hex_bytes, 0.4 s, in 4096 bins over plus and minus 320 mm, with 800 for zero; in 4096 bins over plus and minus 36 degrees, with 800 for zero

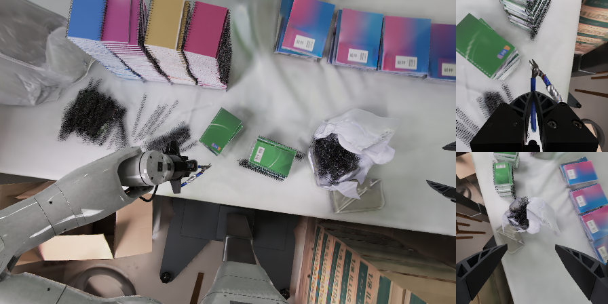R 516 648 -7, -31 94 16, 47 0 88, 90. L -128 840 -11, 30 95 0, 7 -2 -100, 9. Camera 931, -1 100 4, 100 1 0

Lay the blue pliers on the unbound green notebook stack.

8008008008008008000007F78087AC8007FD800FFF
